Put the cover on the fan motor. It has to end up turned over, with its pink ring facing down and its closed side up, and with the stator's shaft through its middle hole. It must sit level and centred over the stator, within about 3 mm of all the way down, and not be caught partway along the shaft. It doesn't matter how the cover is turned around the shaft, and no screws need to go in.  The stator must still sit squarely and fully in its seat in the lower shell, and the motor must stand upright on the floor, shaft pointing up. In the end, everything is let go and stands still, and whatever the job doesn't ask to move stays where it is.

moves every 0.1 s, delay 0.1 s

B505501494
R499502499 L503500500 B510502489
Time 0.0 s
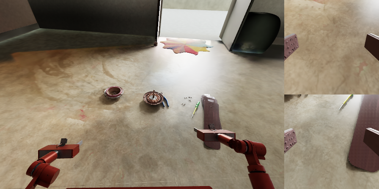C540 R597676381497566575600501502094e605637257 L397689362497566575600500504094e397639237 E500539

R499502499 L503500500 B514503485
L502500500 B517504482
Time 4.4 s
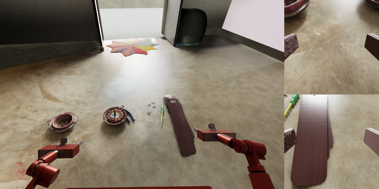C540 R597676381497566575600501502094e605637257 L398689362497566575600500504094e397639236 E500539

B518503481
B519503481
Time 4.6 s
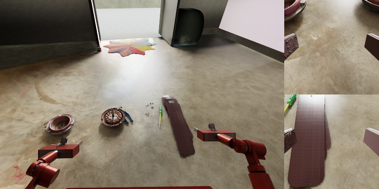C540 R597676381497566575600501502094e605637257 L398689362497566575600500504094e397639237 E500539

B519503482
B519504482
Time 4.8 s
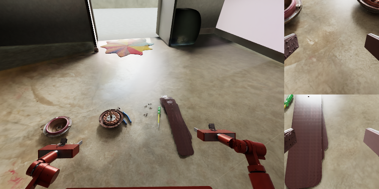C540 R597676381497566575600501502094e605637257 L398689362497566575600500504094e397639236 E500539

B519504481
B518504481
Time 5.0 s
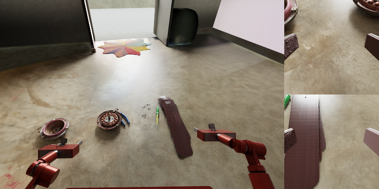C540 R597676381497566575600501502094e605637257 L398689362497566575600500504094e397639237 E500539

B518504481
B518503481
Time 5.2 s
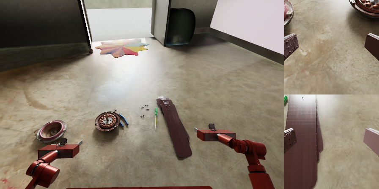C540 R597676381497566575600501502094e605637257 L398689362497566575600500504094e397639236 E500539

B519503481
B519503481
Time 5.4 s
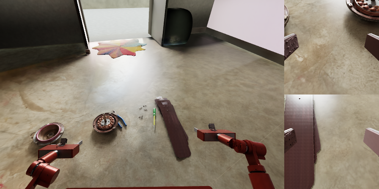C540 R597676381497566575600501502094e605637257 L398689362497566575600500504094e397639237 E500539

B519504481
B519504481
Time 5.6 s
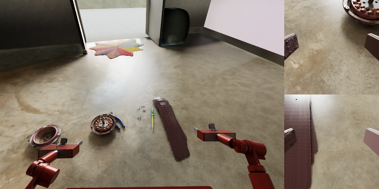C540 R597676381497566575600501502094e605637257 L398689362497566575600500504094e397639236 E500539

B518504481
B518504482
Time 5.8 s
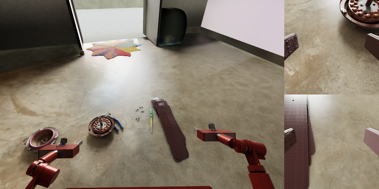C540 R597676381497566575600501502094e605637257 L398689362497566575600500504094e397639236 E500539

B518504482
B519504481
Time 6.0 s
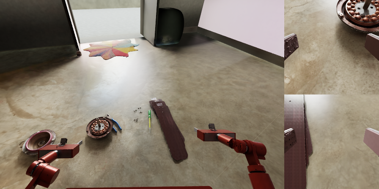C540 R597676381497566575600501502094e605637257 L398689362497566575600500504094e397639237 E500539

B519504481
B519503481
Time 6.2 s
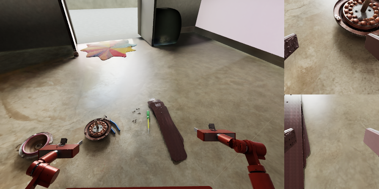C540 R597676381497566575600501502094e605637257 L398689362497566575600500504094e397639237 E500539

B519503481
B514502487
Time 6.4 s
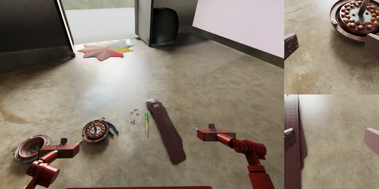C540 R597676381497566575600501502094e605637257 L398689362497566575600500504094e397639236 E500539

B509502492
hold
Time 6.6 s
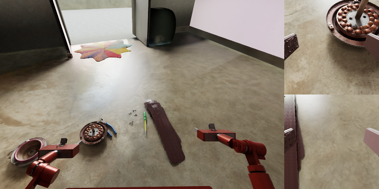C540 R597676381497566575600501502094e605637257 L398689362497566575600500504094e397639236 E500539

hold
hold
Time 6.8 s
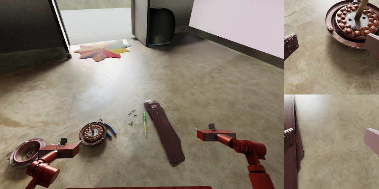C540 R597676381497566575600501502094e605637257 L398689362497566575600500504094e397639236 E500539

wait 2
L481499491502495491500
L463497483505490483500
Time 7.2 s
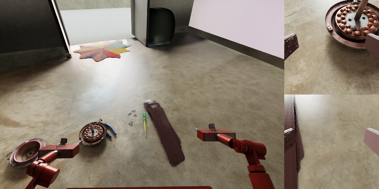C540 R597676381497566575600501502094e605637257 L396688361499564577600493507094e395639234 E500539

L455497478505488481500
L457496478505489480500
